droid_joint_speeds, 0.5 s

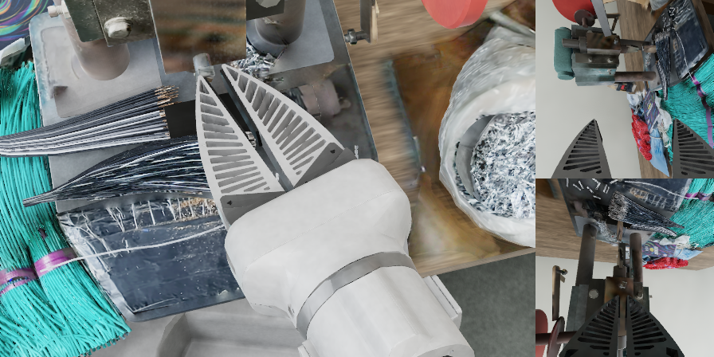R joints 31 -27 -159 -136 -90 -44 54, 535 44 236, 78 51 -37, -55 84 -1, 10. L joints 152 -16 -15 -163 81 -20 -25, 368 265 226, 94 0 -35, -35 1 -94, 119. Camera 301 -3 803, 30 2 -95, 10 -99 1

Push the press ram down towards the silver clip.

[0.18, -0.43, -0.39, -0.28, -0.45, 0.12, 0.01, 0.58, 0.00, 0.00, 0.00, 0.00, 0.00, 0.00, 0.00, 0.01]
